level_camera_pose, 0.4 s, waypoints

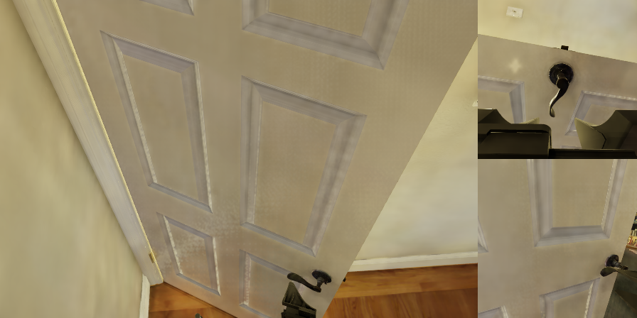R 164 1252 450, 35 2 94, 14 99 -7, 74. Camera 1370, 0 79 61, 100 0 0
R541813362535502594514599493074

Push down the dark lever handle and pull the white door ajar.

R542805352521501598510599497074
